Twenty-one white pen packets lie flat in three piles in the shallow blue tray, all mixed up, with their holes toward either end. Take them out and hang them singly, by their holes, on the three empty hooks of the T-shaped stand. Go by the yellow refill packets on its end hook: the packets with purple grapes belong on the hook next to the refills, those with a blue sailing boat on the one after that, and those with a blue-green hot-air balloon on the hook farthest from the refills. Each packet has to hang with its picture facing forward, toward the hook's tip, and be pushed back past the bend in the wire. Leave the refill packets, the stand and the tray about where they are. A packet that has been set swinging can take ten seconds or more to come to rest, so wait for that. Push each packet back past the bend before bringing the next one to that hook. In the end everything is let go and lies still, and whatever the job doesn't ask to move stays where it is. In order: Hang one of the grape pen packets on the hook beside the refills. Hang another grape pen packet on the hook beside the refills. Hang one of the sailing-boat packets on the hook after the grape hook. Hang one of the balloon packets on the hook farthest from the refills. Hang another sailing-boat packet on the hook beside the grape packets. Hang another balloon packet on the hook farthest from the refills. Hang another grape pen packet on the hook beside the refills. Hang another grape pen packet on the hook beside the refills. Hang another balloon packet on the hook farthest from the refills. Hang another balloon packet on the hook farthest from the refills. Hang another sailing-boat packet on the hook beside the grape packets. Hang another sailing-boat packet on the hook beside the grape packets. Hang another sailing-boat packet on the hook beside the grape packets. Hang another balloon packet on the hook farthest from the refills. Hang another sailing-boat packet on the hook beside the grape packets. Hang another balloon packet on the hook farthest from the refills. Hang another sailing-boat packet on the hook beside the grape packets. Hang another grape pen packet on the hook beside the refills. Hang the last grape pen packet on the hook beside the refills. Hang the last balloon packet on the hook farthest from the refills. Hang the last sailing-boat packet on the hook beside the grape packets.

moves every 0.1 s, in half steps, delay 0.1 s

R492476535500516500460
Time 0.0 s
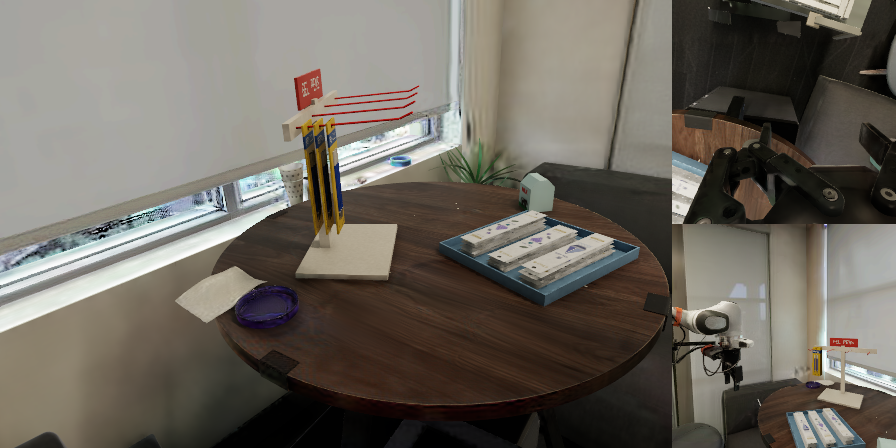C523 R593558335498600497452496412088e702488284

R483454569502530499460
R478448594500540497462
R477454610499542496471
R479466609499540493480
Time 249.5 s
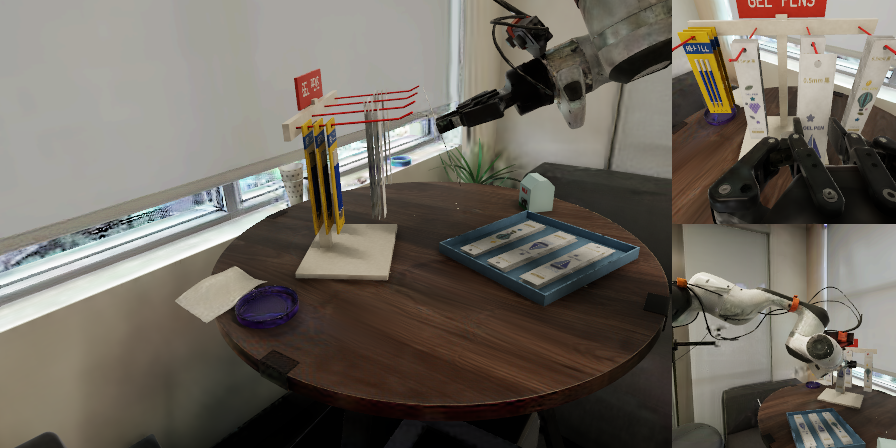C523 R540537442407535514516502599032e651478332

R502502512504506502490
R501502507
R500502503
hold
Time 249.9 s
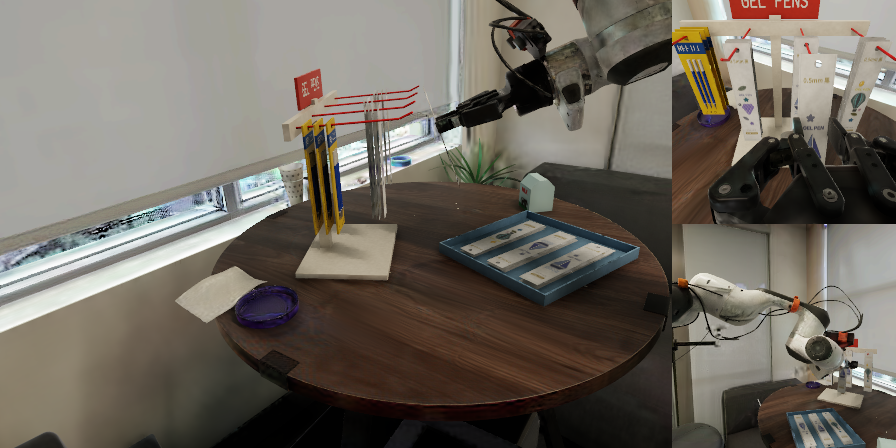C523 R540537443407534517518501598032e650478333

hold
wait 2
R494500502
R488500502
R487500503
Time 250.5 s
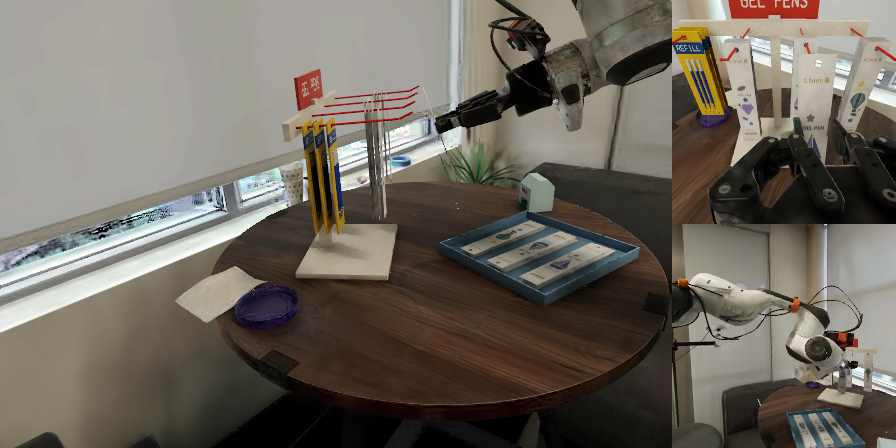C523 R540537443407534517519500598032e650478333

R490500503
R492500503
R495500504
R495500504
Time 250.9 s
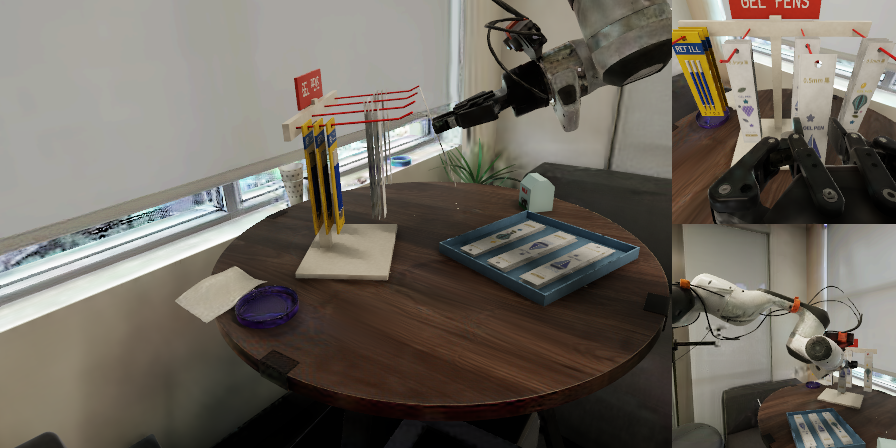C523 R538537443407534517518500598032e649478333

R495500504
R497500502
hold
hold
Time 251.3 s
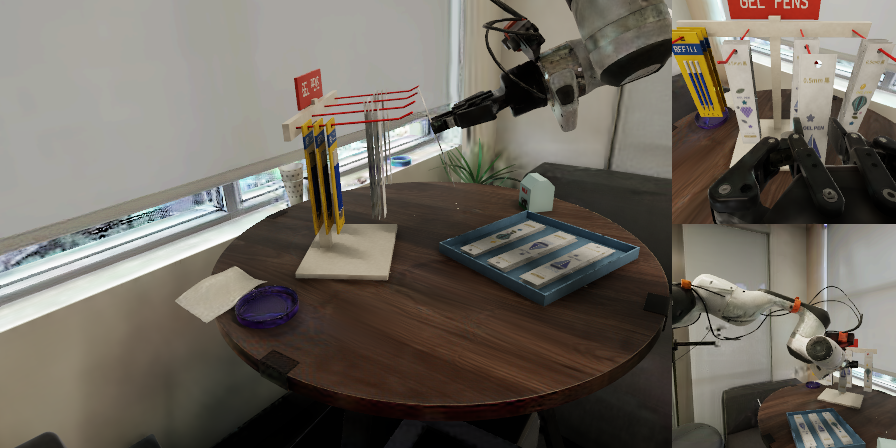C523 R538537444407534517518500598032e649478333

R500500500
hold
R500500500
R498500501
R497500500
hold
R496500501
R496500501
R494502502
R492502503
R491504502
R490504503
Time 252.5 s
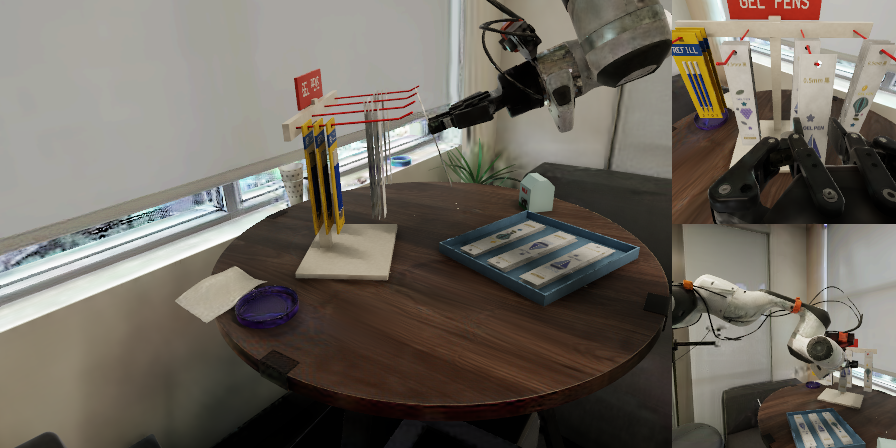C523 R537537444407534517518500598032e648479334

R493504501
R496502501
hold
hold
